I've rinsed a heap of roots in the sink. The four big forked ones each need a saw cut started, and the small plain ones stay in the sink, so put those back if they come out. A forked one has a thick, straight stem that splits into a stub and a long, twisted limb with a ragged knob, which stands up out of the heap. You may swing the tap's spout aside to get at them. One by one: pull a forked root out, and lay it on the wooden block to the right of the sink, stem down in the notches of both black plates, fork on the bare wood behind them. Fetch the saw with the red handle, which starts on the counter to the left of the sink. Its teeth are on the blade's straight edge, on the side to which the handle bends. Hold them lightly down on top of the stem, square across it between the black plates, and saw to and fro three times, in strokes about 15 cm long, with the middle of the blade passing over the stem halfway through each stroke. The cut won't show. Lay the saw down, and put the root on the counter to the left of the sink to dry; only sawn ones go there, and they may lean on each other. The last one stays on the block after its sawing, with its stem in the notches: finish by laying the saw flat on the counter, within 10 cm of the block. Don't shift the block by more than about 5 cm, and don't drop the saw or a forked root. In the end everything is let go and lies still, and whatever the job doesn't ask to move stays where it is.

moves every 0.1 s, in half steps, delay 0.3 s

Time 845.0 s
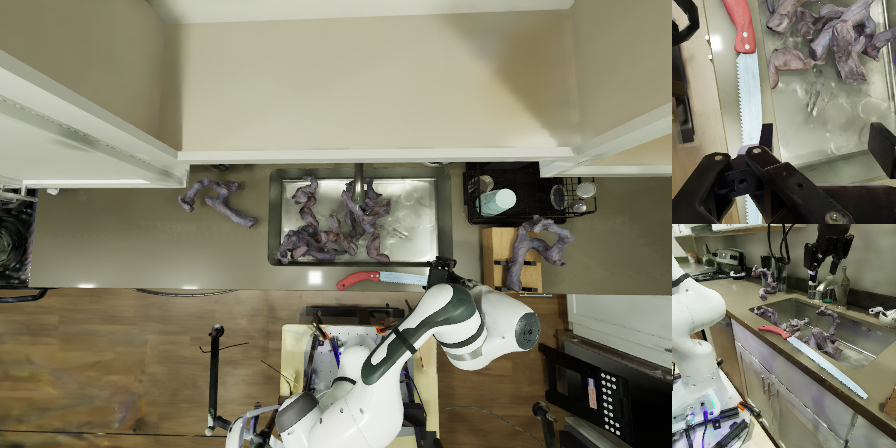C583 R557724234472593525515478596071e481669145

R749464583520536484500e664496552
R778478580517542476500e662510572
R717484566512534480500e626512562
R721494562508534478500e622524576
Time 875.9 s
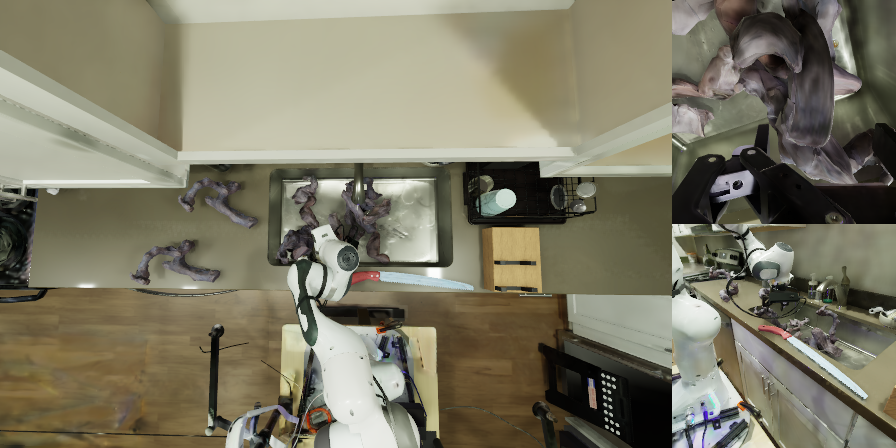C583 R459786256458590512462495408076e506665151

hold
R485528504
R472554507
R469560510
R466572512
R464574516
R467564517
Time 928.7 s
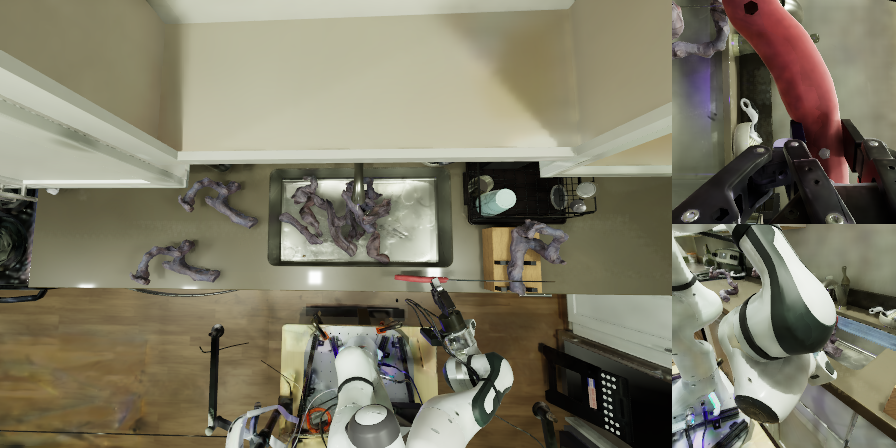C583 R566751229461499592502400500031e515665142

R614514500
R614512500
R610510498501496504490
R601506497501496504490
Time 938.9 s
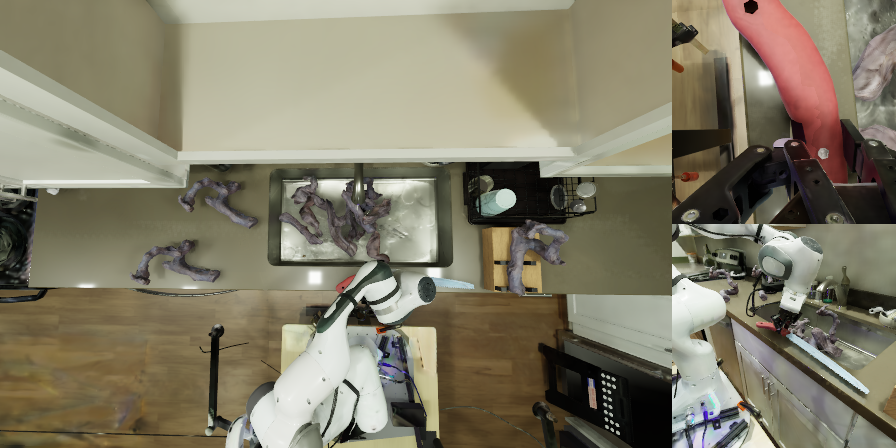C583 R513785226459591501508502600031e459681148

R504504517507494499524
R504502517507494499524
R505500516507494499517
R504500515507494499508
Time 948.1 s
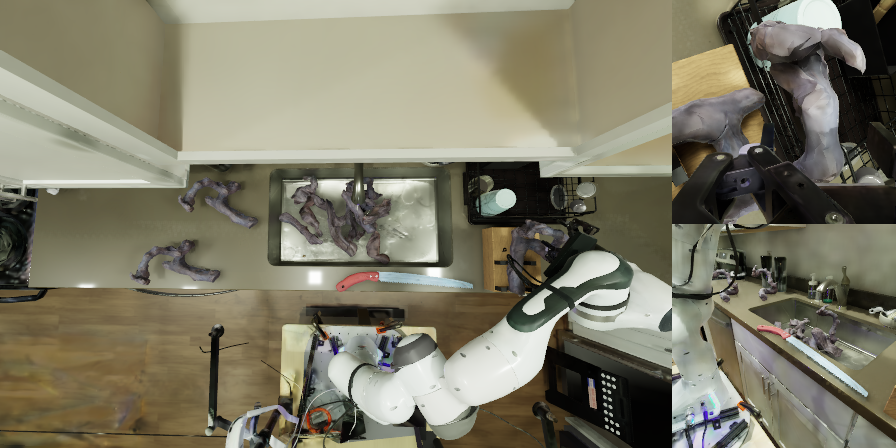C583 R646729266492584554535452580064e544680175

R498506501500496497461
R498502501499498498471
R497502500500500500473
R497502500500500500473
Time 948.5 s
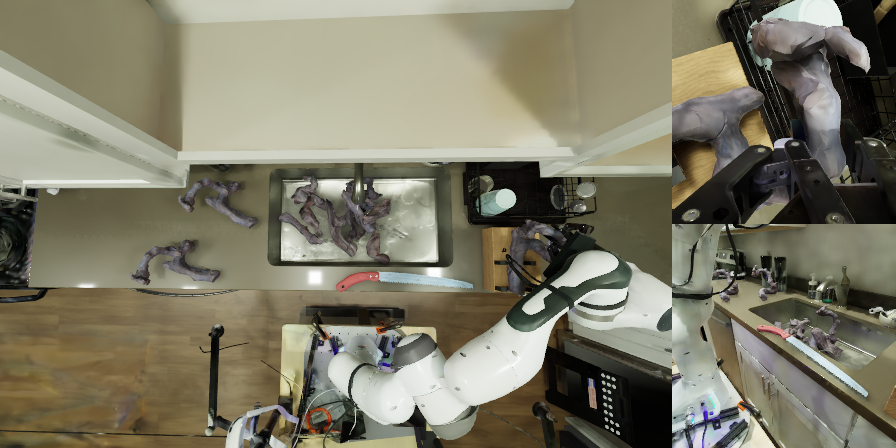C583 R646730266493584554533451581029e544680175

R497502500500500500473
hold
hold
hold
hold
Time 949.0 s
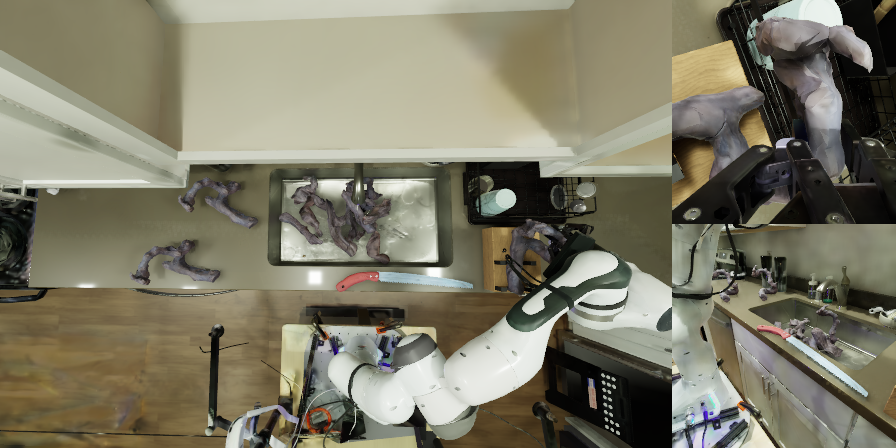C583 R646730266493584554532450581028e544680175

R498476501
R498450501
R498406501
R498362501
R482338500498500501490
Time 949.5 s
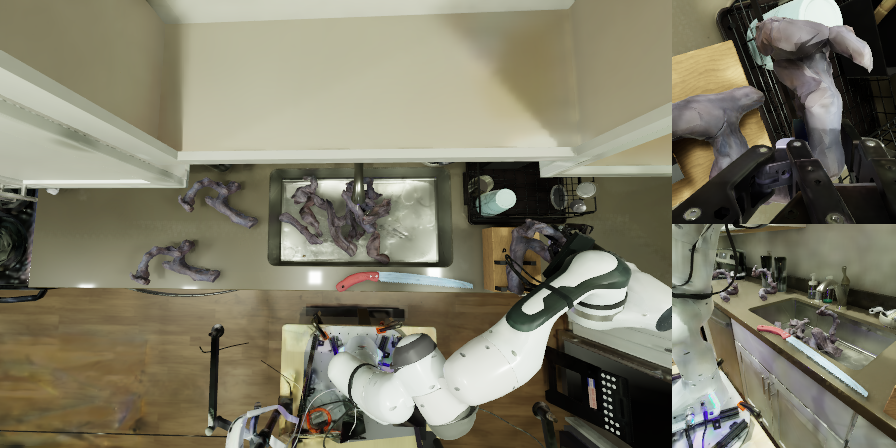C583 R646730266493584554532450581028e544680175

R468336495497498500490
R445386493494496499490
R428432491494494499490
R417468487492494499490
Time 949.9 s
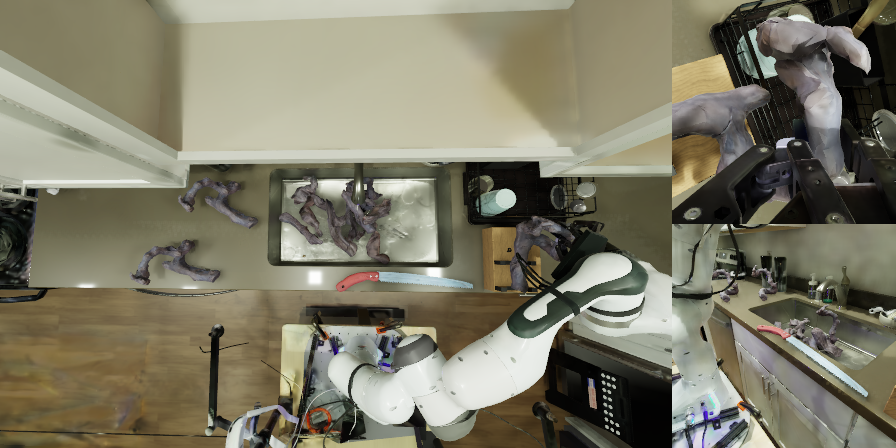C583 R643716267492583555530449581028e544680175

R406488486492494499490
R401492483493494501490
R400490481496496498490
R398488480496494498490
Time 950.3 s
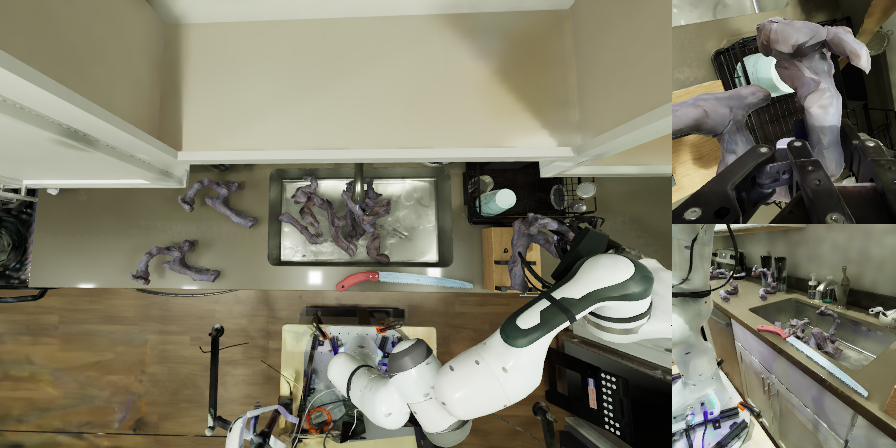C583 R633707269489584554525450583027e540677172

R398486480497494497490
R398486480497494497490
R400486481497496497490
R402486482497496497490
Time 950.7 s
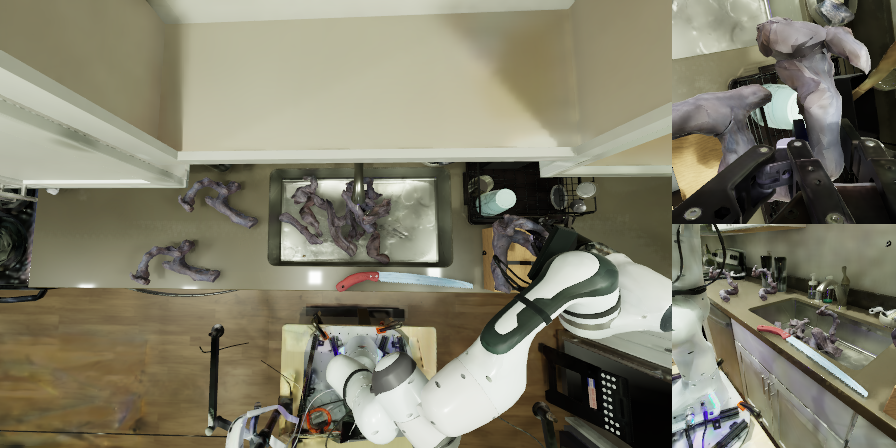C583 R619709269486585551520452586027e531671167

R405484482497496497490
R405484482497496497490
R408484482499498496490
R409482484498498494490
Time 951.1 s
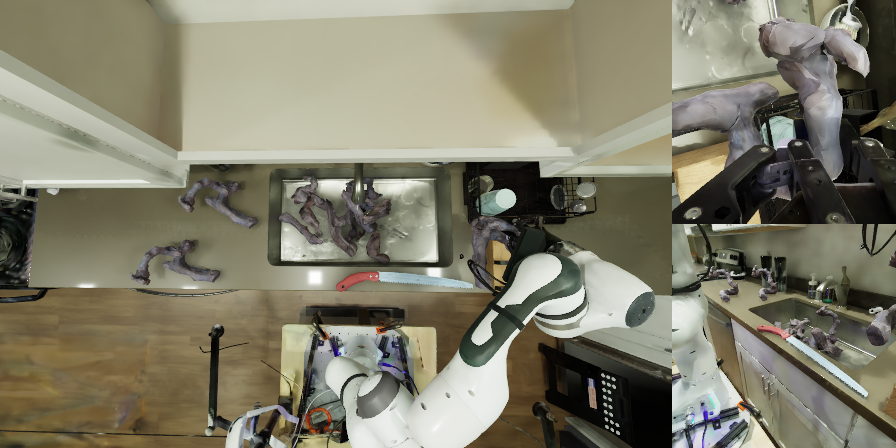C583 R603711269482586549514453587027e524667159

R409482484498498494490
R411482485498498494490
R415482484498498494490
R416482486499498496490
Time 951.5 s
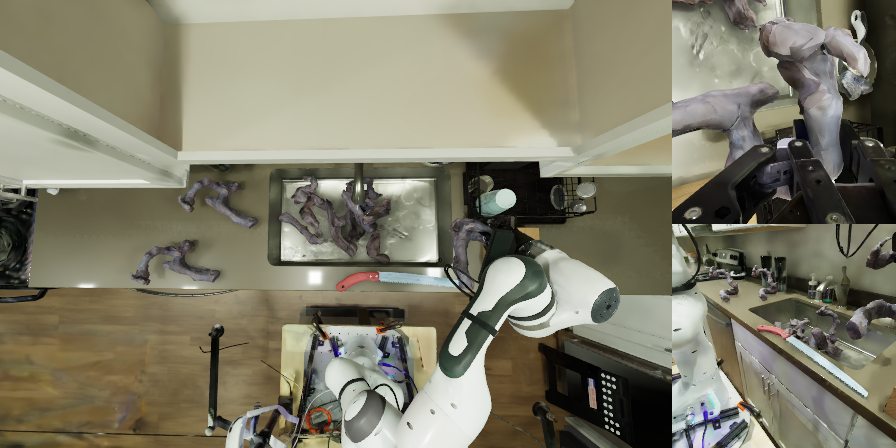C583 R588713268479586547509454588027e518665151

R416482486499498496490
R419480486498498494490
R419480489498498494490
R419480489498498494490
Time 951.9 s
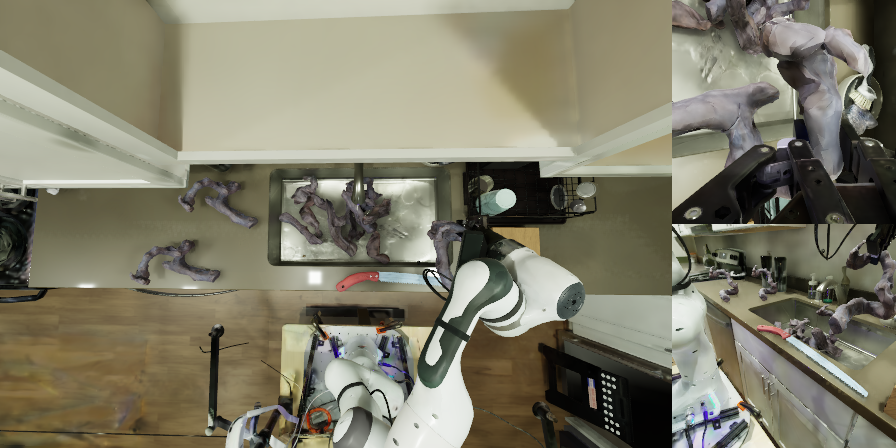C583 R572715268476586545503455589027e513664144

R420480491499498493490
R423480491499498493490
R423480491499498493490
R424480492501498494490
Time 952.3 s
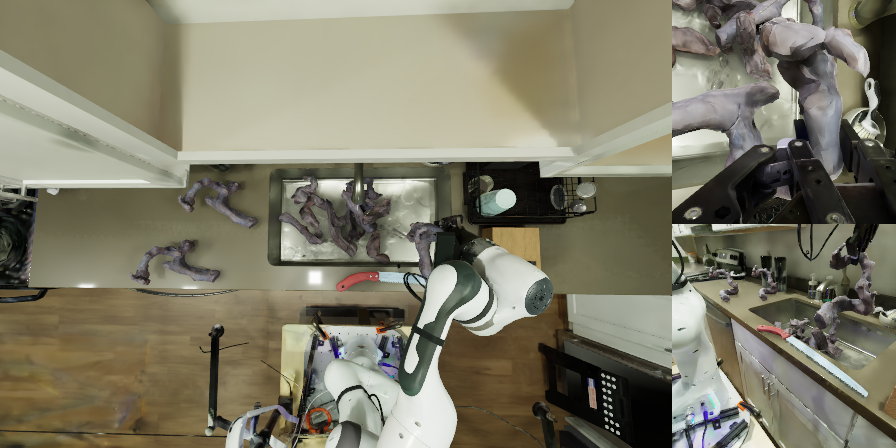C583 R557716267474587542498456590027e510664138

R422480494501498494490
R421480495501498494490
R421478495501498494490
R421476498502498496490
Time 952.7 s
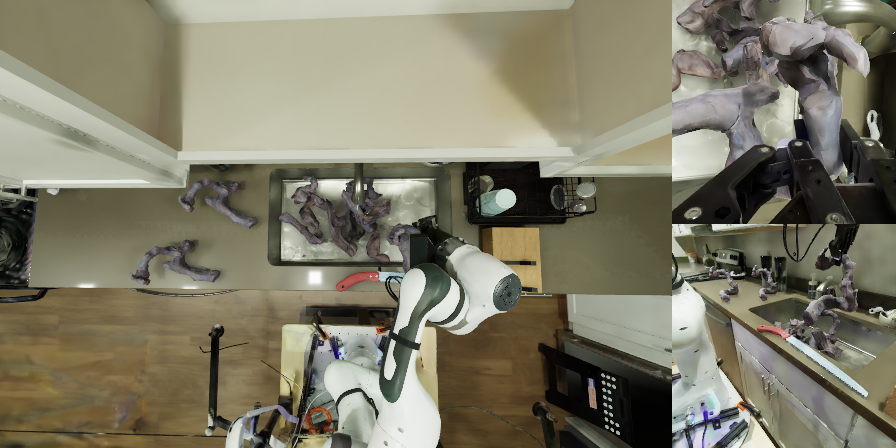C583 R542718266472587540492456590027e506665133

R419476499502498496490
R420476501502498499490
R418476500502498499490
R416474504503498500490
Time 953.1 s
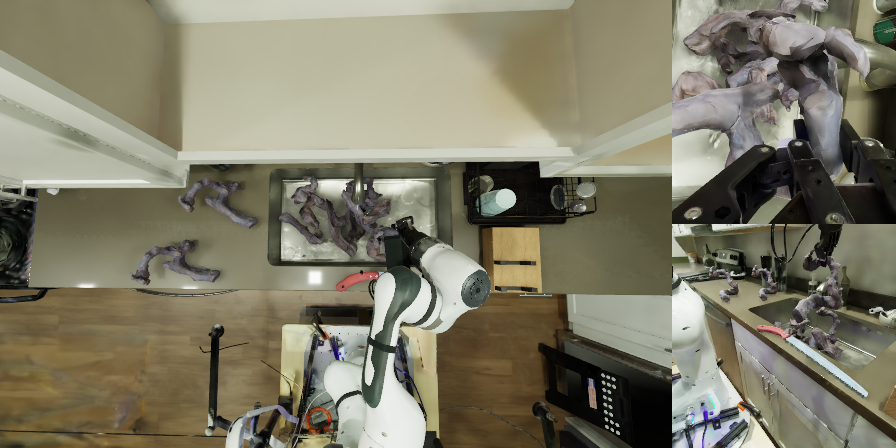C583 R528720266470588537486457589027e504666129

R416474504503498500490
R414474506503498500490
R414474506503498500490
R414474506503498500490
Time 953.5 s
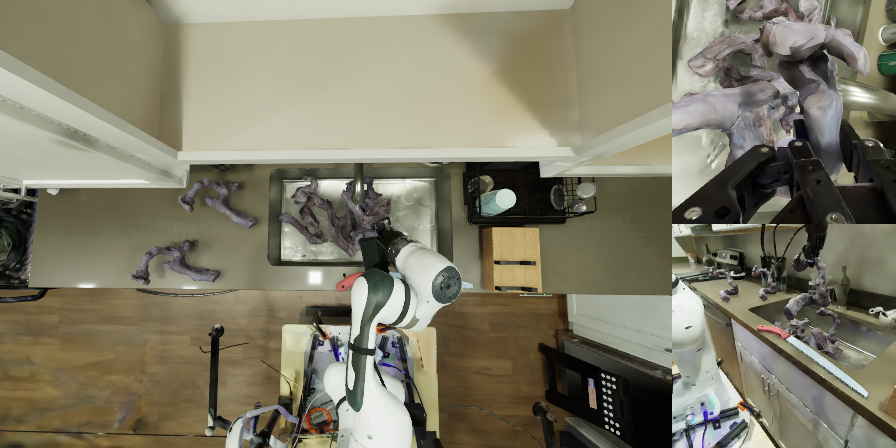C583 R514722265469588535480458589027e503666126

R413474507504498502490
R413474507504498502490
R414472508504498502490
R411472508503498500490
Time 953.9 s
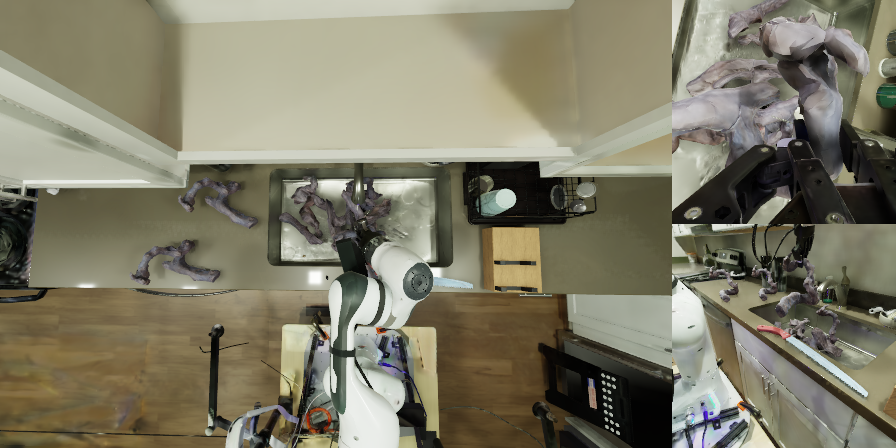C583 R500724264467589533475458587027e502667124

R410472509504496502490
R410472509504496502490
R411474511504496502490
R409474512504498502490
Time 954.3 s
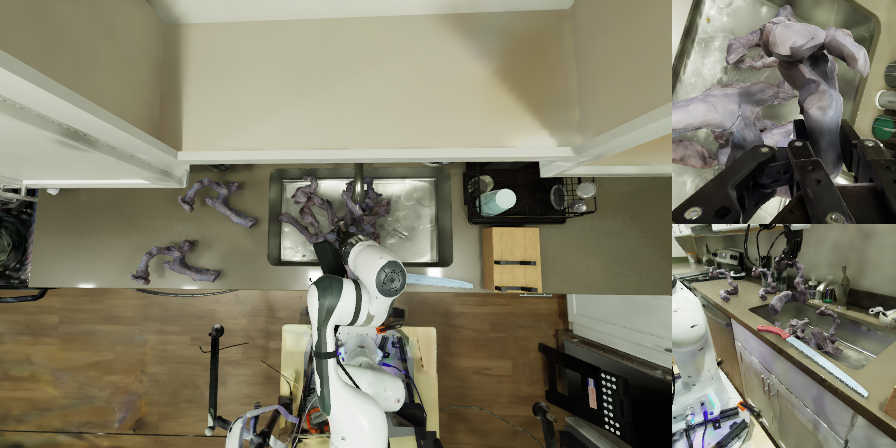C583 R485725263465588531470458586027e501667123

R409474515503498503490
R406476515503496503490
R406476518503496503490
R406476520501496504490
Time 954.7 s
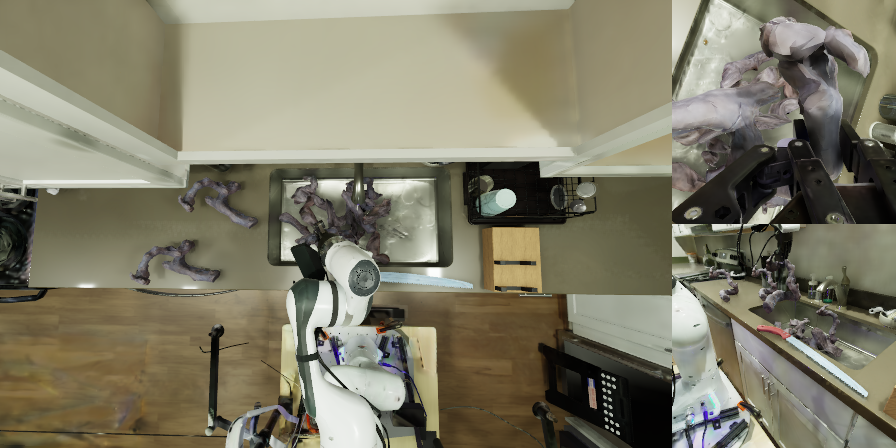C583 R471727262463588529465458584027e500667123

R401474521501496504490
R400472523501494504490
R398468527502494506490
R393466528502494506490
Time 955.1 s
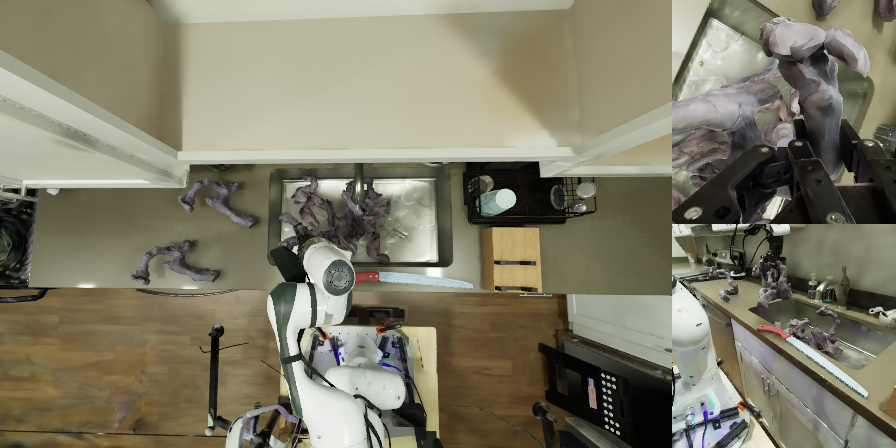C583 R457729261462588528460457581027e500667124

R392466529501494507490
R392464529501494507490
R392464529501494507490
R389464529501494507490
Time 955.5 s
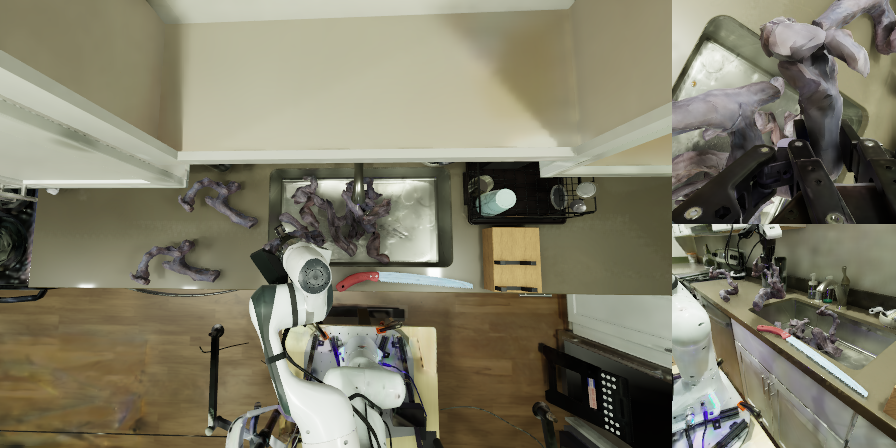C583 R443731260460588526456457579027e499666127

R389464529501494507490
R389466529501494507490
R389466529501494507490
R396466531501494507490
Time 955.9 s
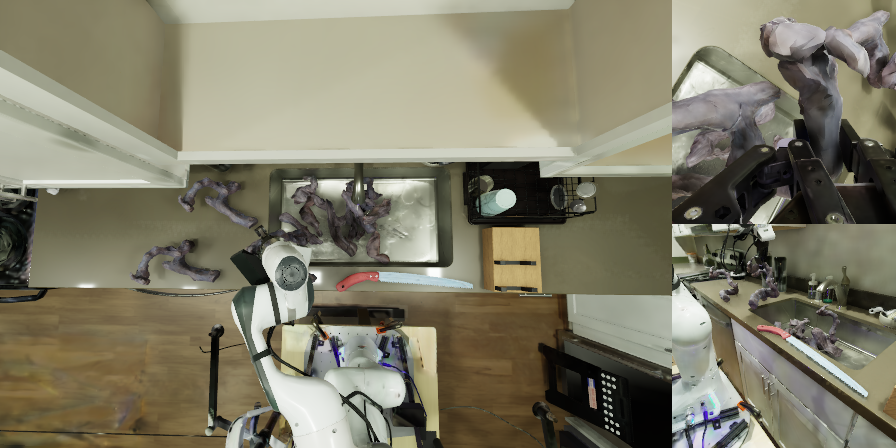C583 R429732259458588524451456576027e498666132

R420464532499496506490
R430462534501498504490
R440460534501500504490
R441460532501500504490
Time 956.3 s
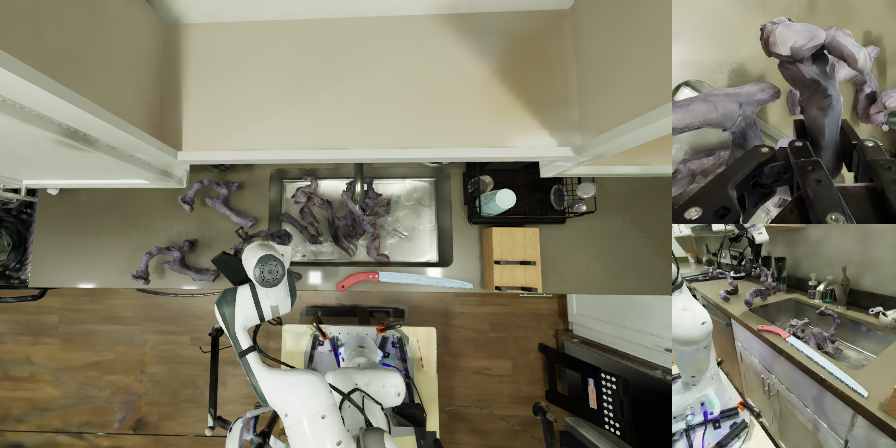C583 R415734258455587521448455573027e497665138

R446460531
R453458531501500504490
R458458531
R463458530
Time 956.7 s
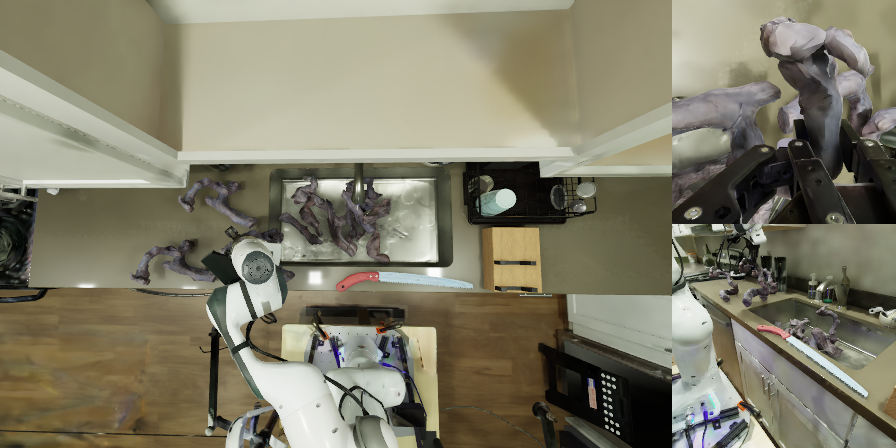C583 R408735258454587520446455571026e497665142

R464458529
R464458529503502503490
R464458529
R470456530
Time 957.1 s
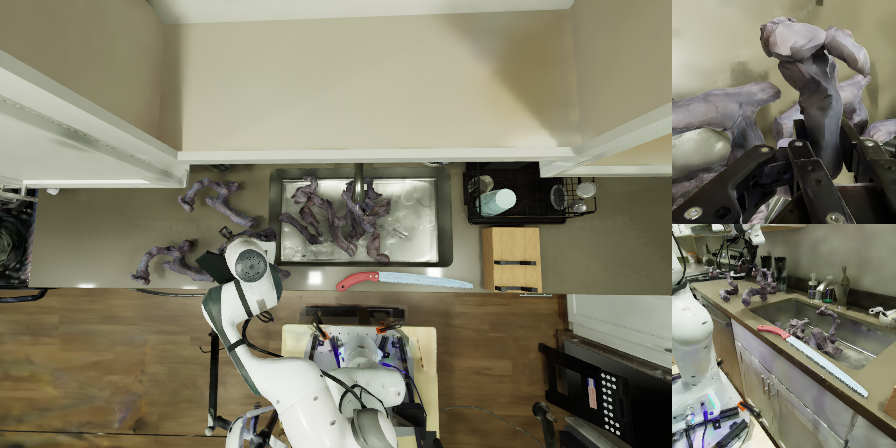C583 R404735258454587519445455570026e496665145

R477456529501504504490
R481456531501504504490
R484456531501506504490
R486456530501506504490
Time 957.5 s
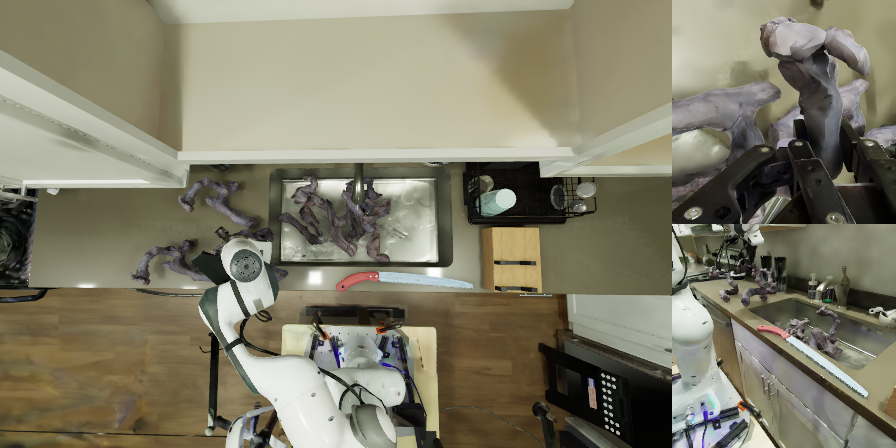C583 R401735258454587519444455569026e496665147

R486456530501506504490
R486458527
R489464522
R493474514
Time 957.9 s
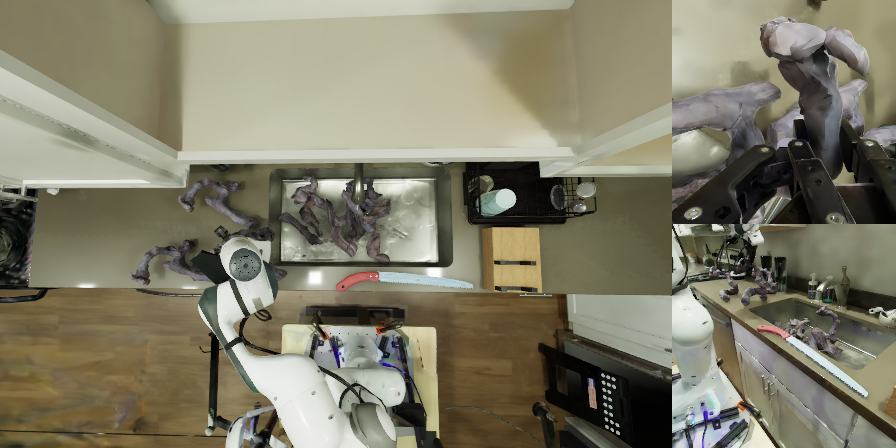C583 R400735259453586519445455570026e496665148

R498484504
R500494497
R502500493
R503502495
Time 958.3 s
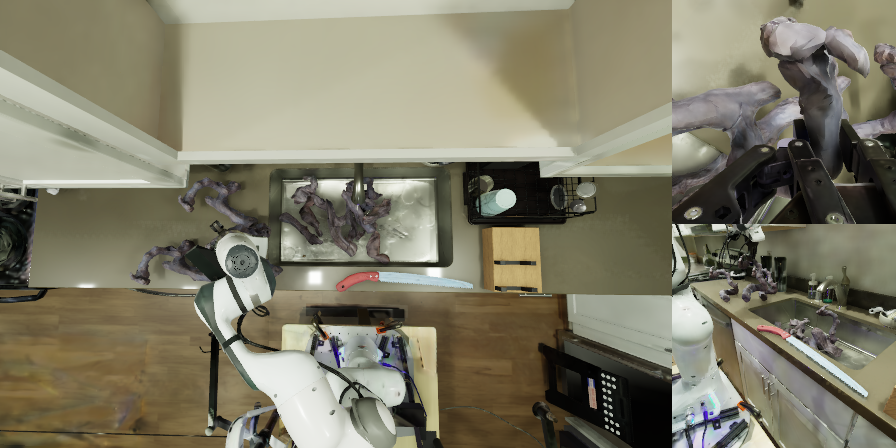C583 R399730262452585521447453571026e496665150

R503502495
R503500497
R503500497
R503500497
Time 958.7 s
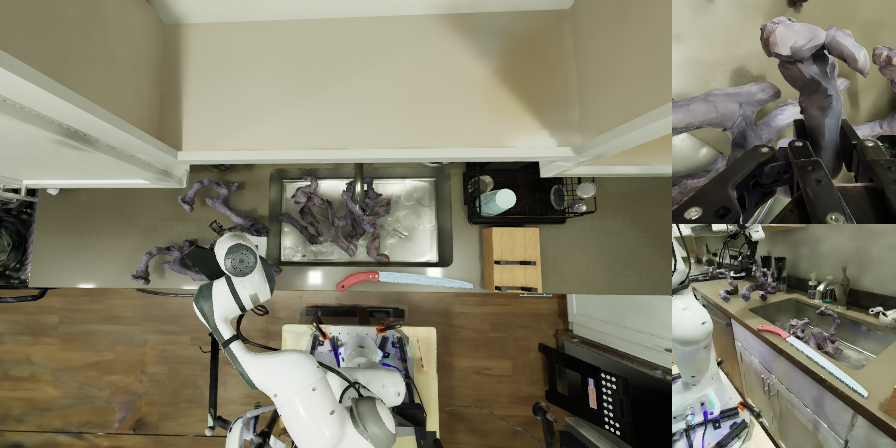C583 R398730262452585520447454571026e496665150

R473504496502496499490
R445506496503492500490
R417508496501490502490
R398508501501488504490
R388510509501488507490
R385510511502488509490
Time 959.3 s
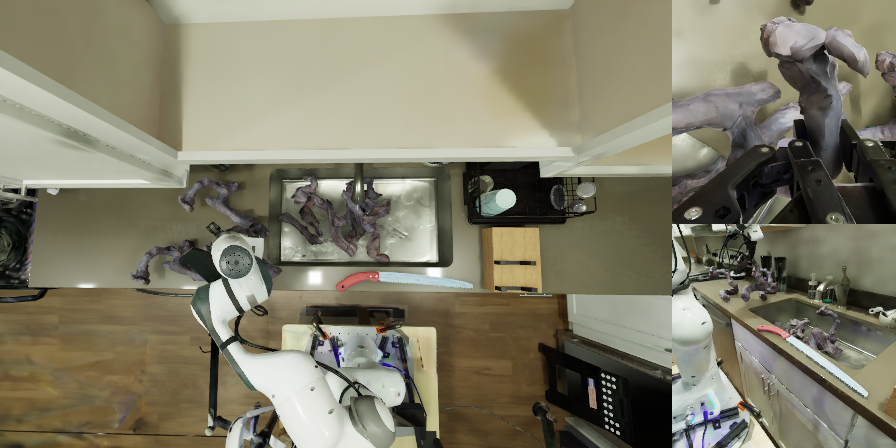C583 R396730261453586519444454569026e495666151

R382512511501488507490
R380514511499488506490
R381516509498486507490
R386530506493484495490
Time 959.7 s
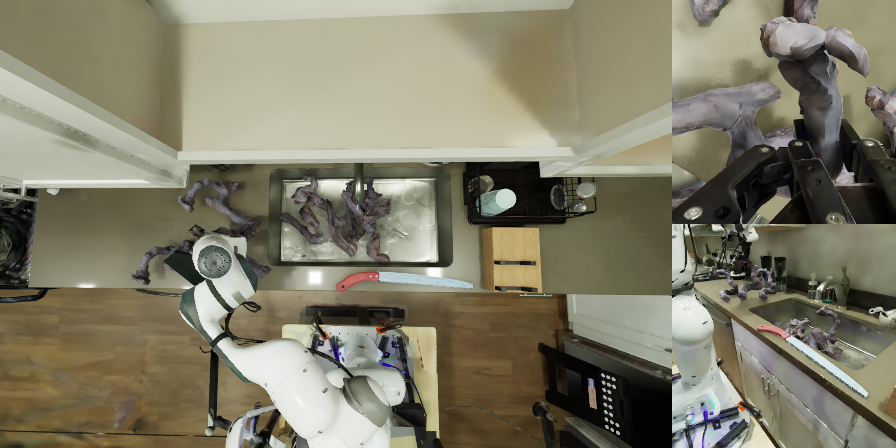C583 R383732259453586518440454565026e494667160

R394546504487484485490
R420540503487486485490
R440546505490490490490
R457552507493494495490
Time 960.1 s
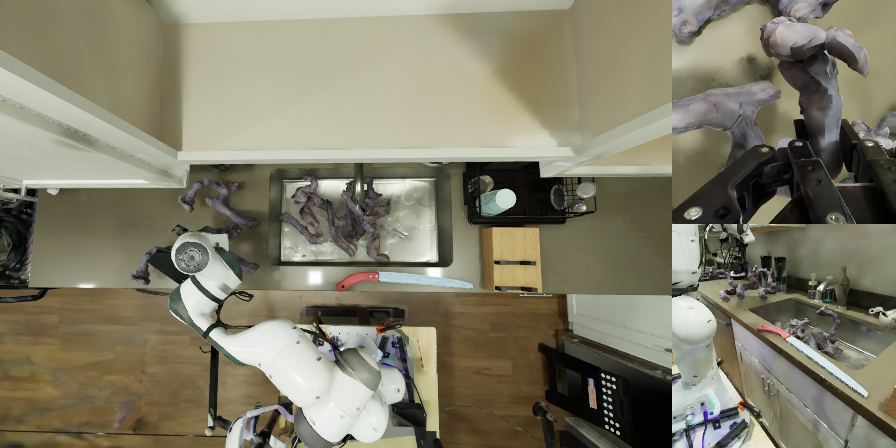C583 R370734260454588514435456562026e490671172

R470542501495496497490
R475542495
R478540489
R480538488
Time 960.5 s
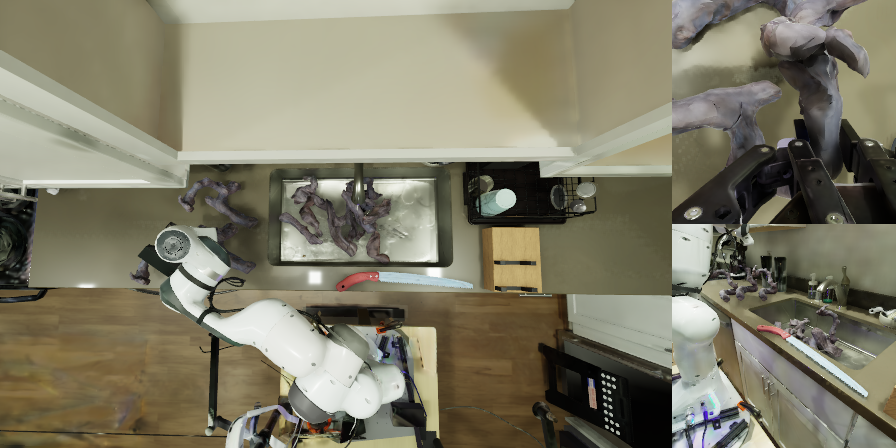C583 R364741261459591509430462561026e486677182

R480532488
R480530488
R480530488
R480532488
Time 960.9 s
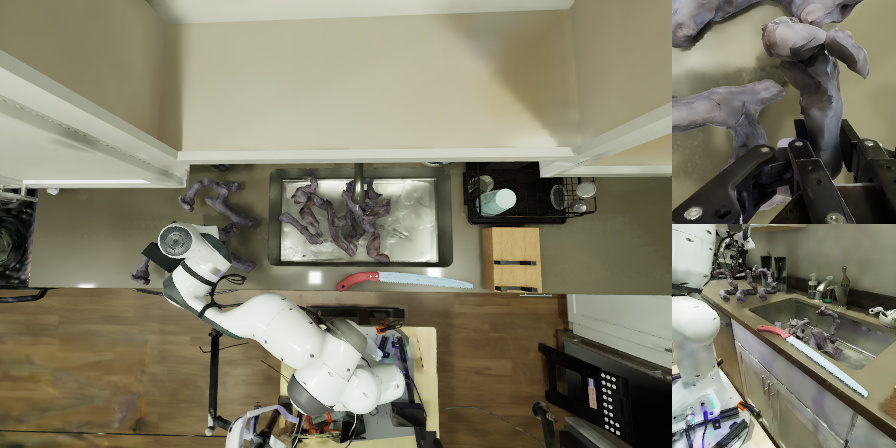C583 R363745262460591507430465562026e485679184

R480534488
R481536487
R481536487
R483530485
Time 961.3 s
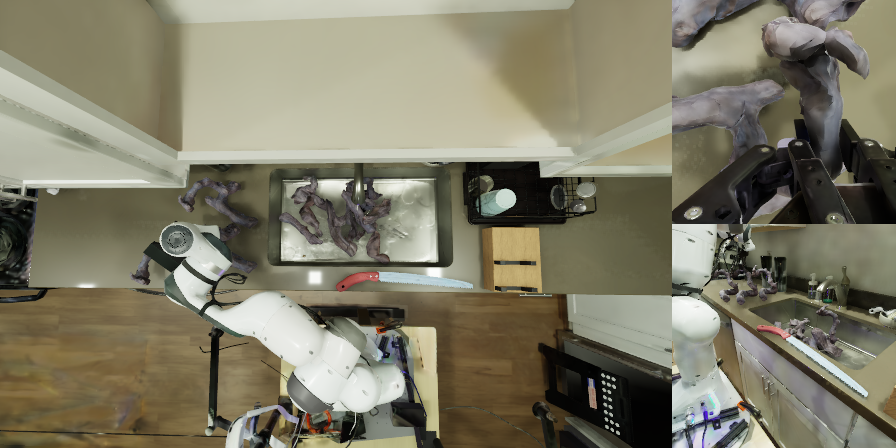C583 R363747262460592506430465562026e484680185

R484522487
R484518487
R484516487
R484516487
